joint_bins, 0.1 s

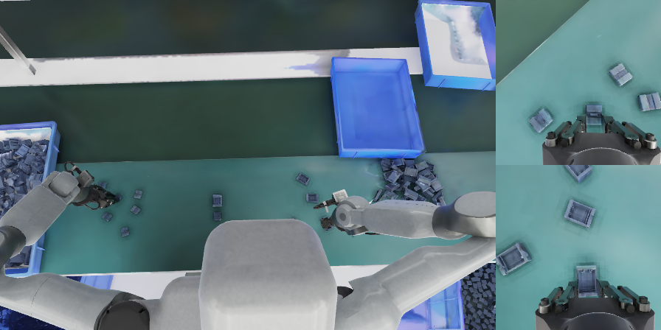R joints 60 29 -140 119 117 -19 25, 329 -314 14, 17 5 -98, 30 -95 0, 28. L joints 144 20 -72 -78 -57 18 33, 450 460 12, 24 -25 -94, -72 -69 0, 23. Camera -16 -14 1302, 41 -2 -91, -3 -100 0

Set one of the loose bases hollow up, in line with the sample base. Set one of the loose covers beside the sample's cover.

133 127 126 129 128 125 128 0 124 126 128 126 130 131 130 0
